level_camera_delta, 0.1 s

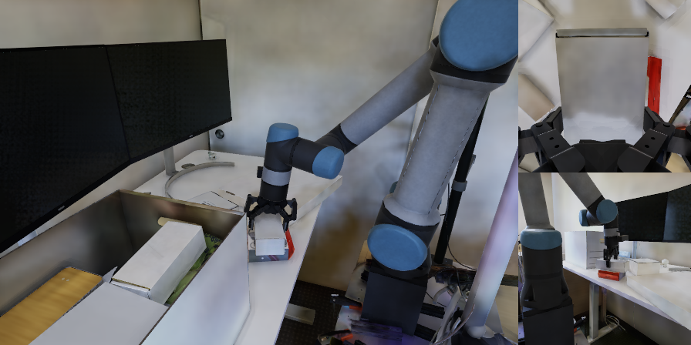R 25 515 757, -12 99 0, 99 12 4, 85. Camera 588, 0 41 91, 100 0 0

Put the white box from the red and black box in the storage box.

R500500500500501499491
